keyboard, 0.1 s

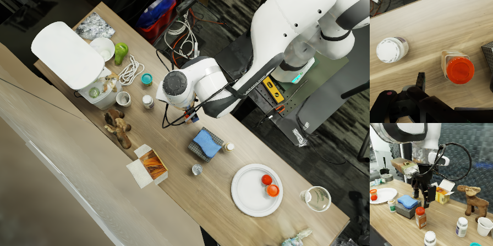R 16 1004 257, 13 99 6, 47 -1 -89, 75. Camera 1165, 0 98 19, 100 0 0

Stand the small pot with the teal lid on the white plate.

> a6 r1 w6
